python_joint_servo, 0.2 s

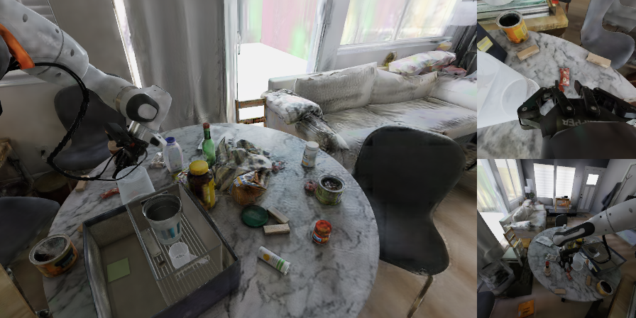R joints 11 45 1 -89 15 97 19, 501 180 49, -64 15 -76, 24 97 -1, 45. Camera 238 -521 584, 66 47 -59, 58 -82 0
arm.servo_j([0.192, 0.777, 0.019, -1.549, 0.270, 1.693, 0.332])
arm.gripper.move(0.045)

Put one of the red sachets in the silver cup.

arm.servo_j([0.193, 0.743, 0.031, -1.660, 0.301, 1.794, 0.337])
